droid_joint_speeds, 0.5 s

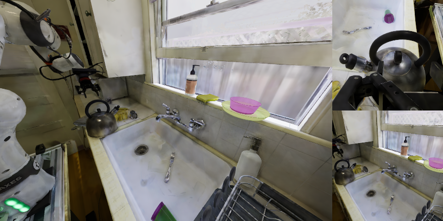R joints 61 39 8 -82 -28 66 -27, 301 397 245, 5 -85 -53, -99 -10 8, 71. Camera 238 -462 500, 58 67 -46, 76 -65 1

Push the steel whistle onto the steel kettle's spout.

[-0.01, 0.00, 0.01, 0.00, -0.01, 0.00, 0.00, 0.21]
